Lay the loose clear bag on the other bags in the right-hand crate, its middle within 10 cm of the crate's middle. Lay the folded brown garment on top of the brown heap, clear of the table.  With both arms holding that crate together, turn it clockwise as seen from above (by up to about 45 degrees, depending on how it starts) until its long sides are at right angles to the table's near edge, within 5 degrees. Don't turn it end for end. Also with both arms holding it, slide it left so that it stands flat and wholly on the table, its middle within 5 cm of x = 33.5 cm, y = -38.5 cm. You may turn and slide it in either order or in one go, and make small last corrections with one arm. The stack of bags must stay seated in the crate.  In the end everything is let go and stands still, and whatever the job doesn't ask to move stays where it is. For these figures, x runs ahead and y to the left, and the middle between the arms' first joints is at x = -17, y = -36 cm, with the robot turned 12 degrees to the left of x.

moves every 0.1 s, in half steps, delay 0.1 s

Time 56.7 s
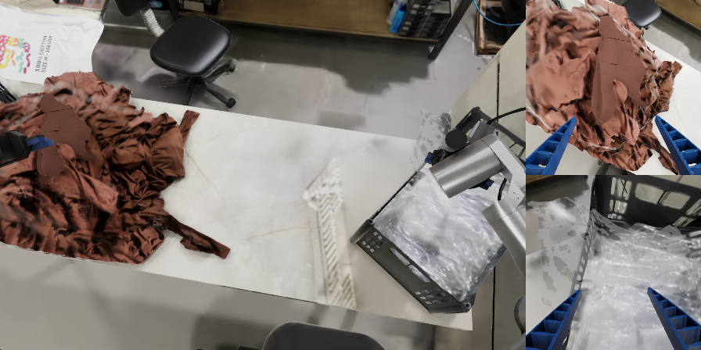C567 R621702340537585538582490443084e609636252 L374670336496585552594485532101e393625240

R514512502505508509500
R510512503501504506500
R510510503501502504500
R505510505502502504500
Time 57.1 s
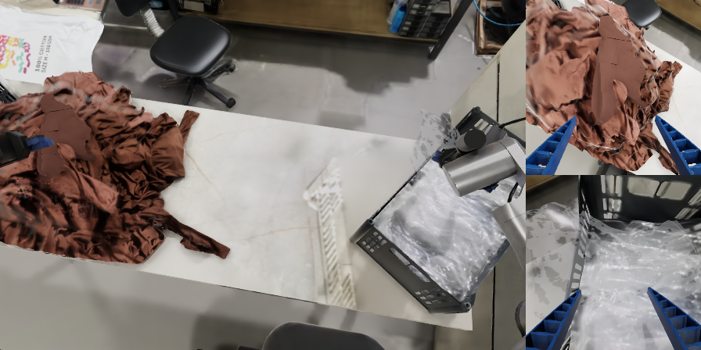C567 R624705341533586538579497439084e610638251 L374670336496585552594485532101e393625240

R504510503
R506510503501502504500
R506508503
R504506501500502502500
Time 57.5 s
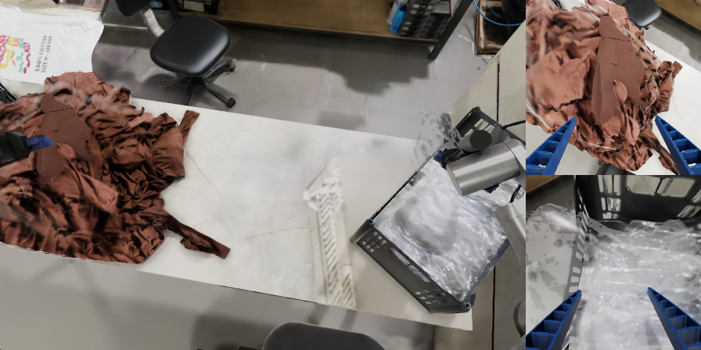C567 R626707342531587539578499438084e610639251 L374670336496585552594485532101e393625240

R500504502
hold
hold
R496500501
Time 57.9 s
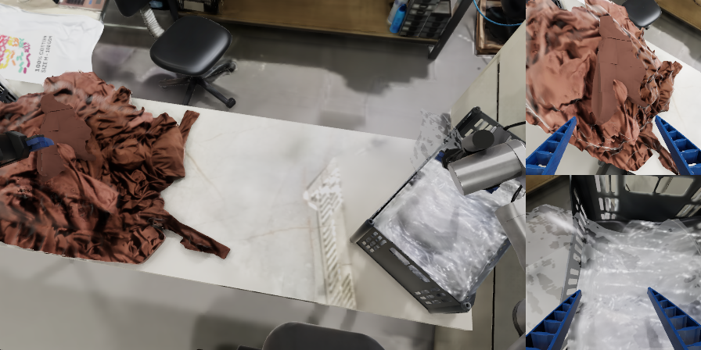C567 R626707342531587538578499437084e610640251 L374670336496585552594485532101e393625240

R496500501
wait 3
R498506500
R498510500
R500512500
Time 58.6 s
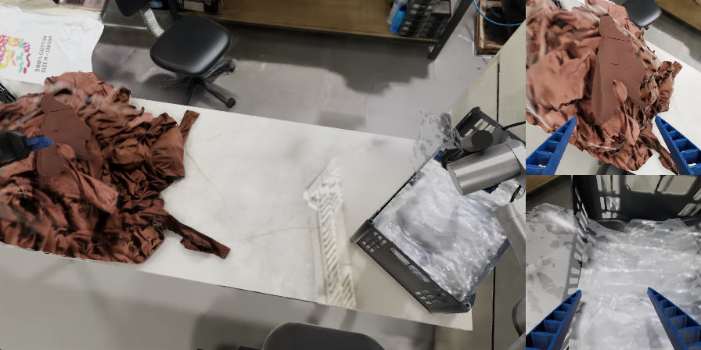C567 R625708342531587539578500438084e610640252 L374670336496585552594485532101e393625240

R502512500
R500500500
R500500500
hold
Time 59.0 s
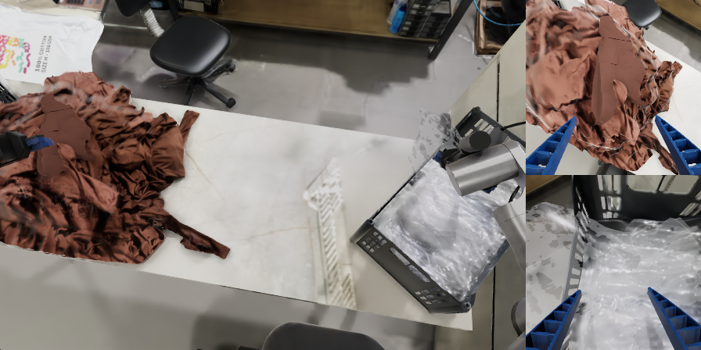C567 R626708342531587539578500438084e610640252 L374670336496585552594485532101e393625240

hold
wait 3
R500502500498500496500
R500504500
R500502500498500496500
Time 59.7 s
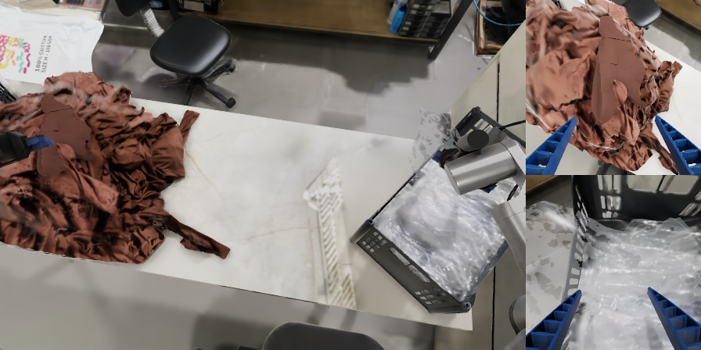C567 R625709342532587538578499438084e609640252 L374670336496585552594485532101e393625240

R502502498
R502502498498500496500
R502502500
hold
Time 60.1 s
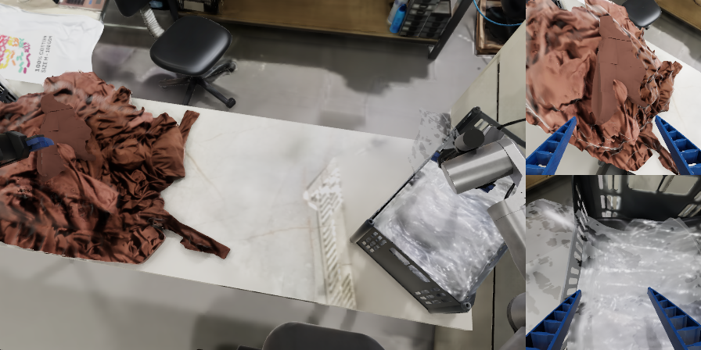C567 R625709342533587537578497438084e609640253 L374670336496585552594485532101e393625240

hold
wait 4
R501502494500496498500
R503500490498492500500
R506500483498486502500
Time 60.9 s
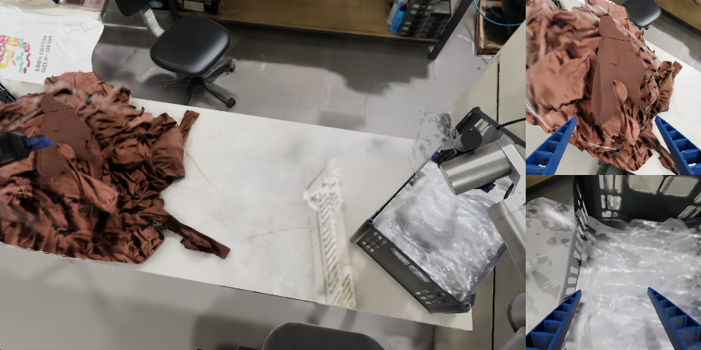C567 R626709341533587537580495440084e610640251 L374670336496585552594485532101e393625240

R506500481500480502500
R507500473500474502500
R508500469500470502500
R510500466500468502500
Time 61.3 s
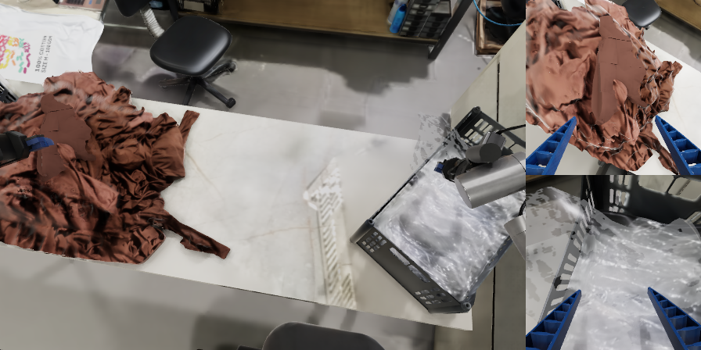C567 R627709338526587542589495454084e615639245 L374670336496585552594485532101e393625240

R510500466500468502500
R512500466500468502500
R512500466500468502500
R512500468498468502500
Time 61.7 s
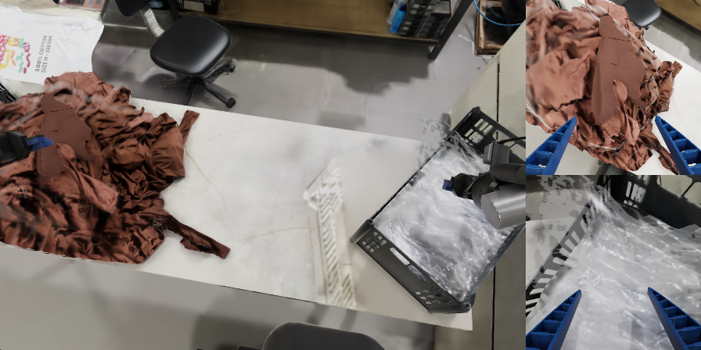C567 R628709331514587547598496479084e622638235 L374670336496585552594485532101e393625240

R512500468498468502500
R513498472501470504500
R515498472501470504500
R515498472500470502500
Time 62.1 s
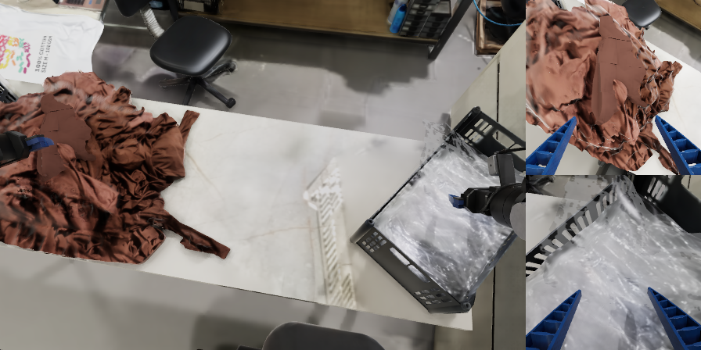C567 R629709324498588548600498508084e625637227 L374670336496585552594485532101e393625240

R515500474500470502500
R513500474500468502500
R513500476500470502500
R510500487498484500500
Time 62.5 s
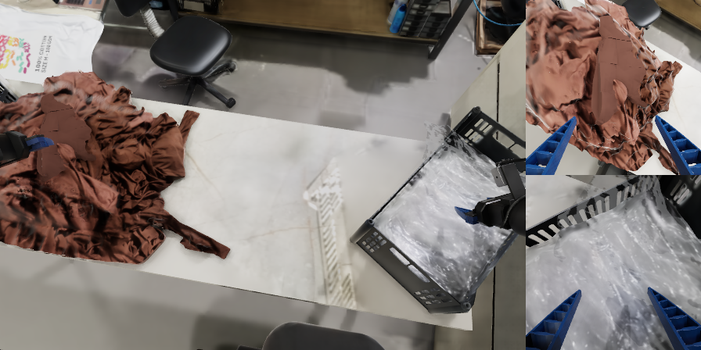C567 R631709319485588546594499533084e626638224 L374670336496585552594485532101e393625240

R509500489498488500500
R502500488500480502500
R504500487500482502500
R503500494500490500500
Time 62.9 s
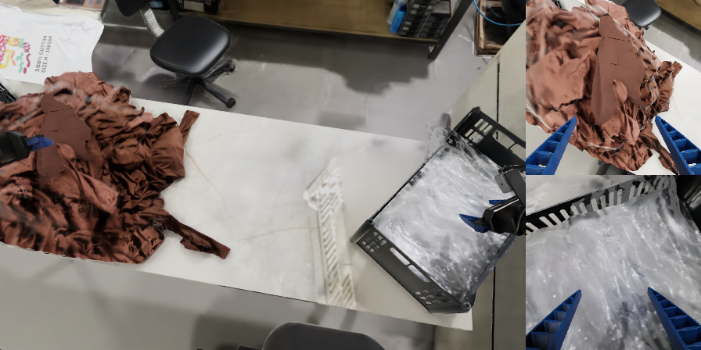C567 R632709316479588543590500544084e626639225 L374670336496585552594485532101e393625240

R501500494500490500500
R501500492500484502500
R501500494500488502500
R501500496500492500500
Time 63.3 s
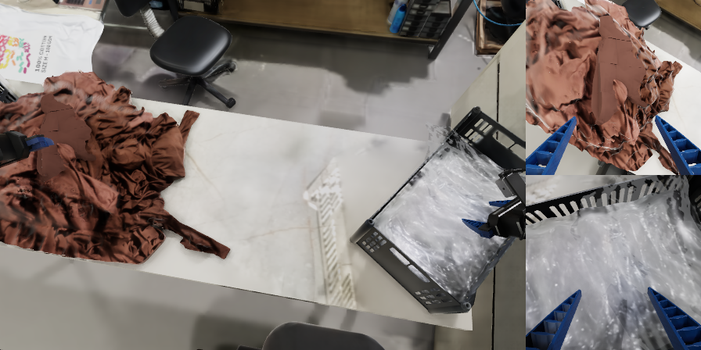C567 R633709315475588541586500551084e626640225 L374670336496585552594485532101e393625240

R501500496500492500500
hold
hold
hold
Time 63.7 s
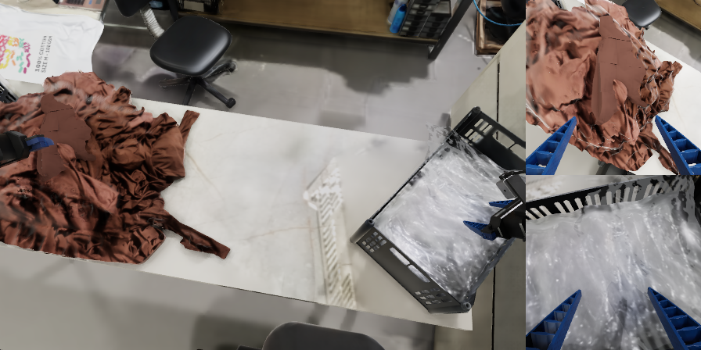C567 R633709314473588540584500555084e626641226 L374670336496585552594485532101e393625240

R500502500
R500500500
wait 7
R493500491
R488500483
R480502470
R473502463
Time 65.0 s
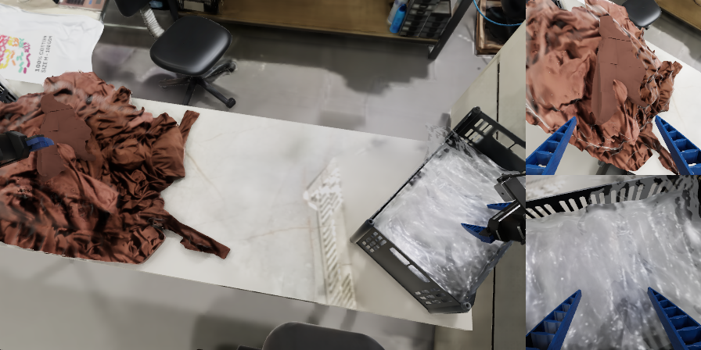C567 R630709311473587540584500555084e627639222 L374670336496585552594485532101e393625240

R470502457
R475502461
R485502476
R487502479
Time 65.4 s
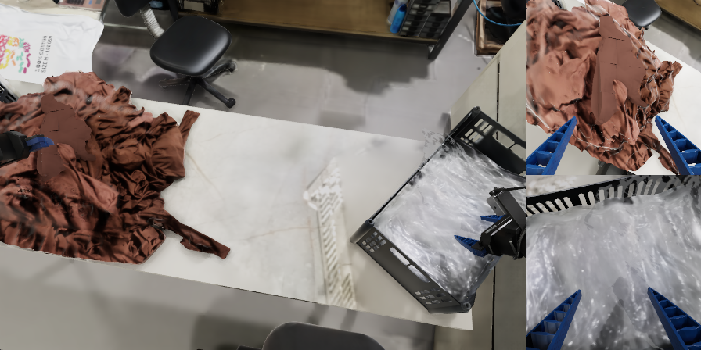C567 R625709304473588540584500555084e628635214 L374670336496585552594485532101e393625240

R485502480
R488502481
R488502485
R493500489
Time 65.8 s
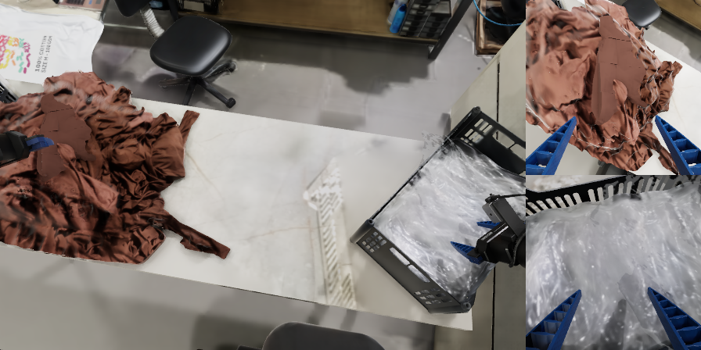C567 R623710301473588540584500555084e628633211 L374670336496585552594485532101e393625240

R493500489
R495500491
R495502491
R493502491
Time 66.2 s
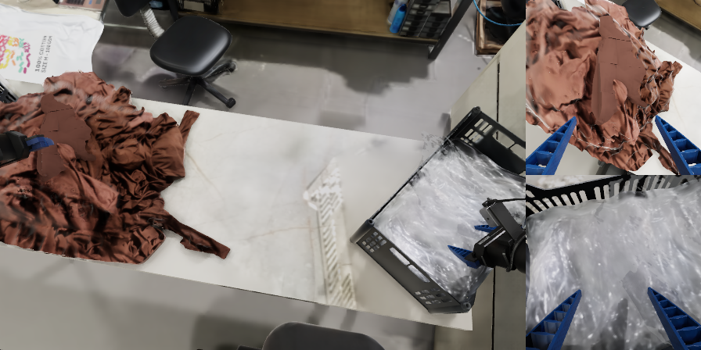C567 R621710299473588540583500555084e628632209 L374670336496585552594485532101e393625240

R495500493
hold
R502500500
R500502502
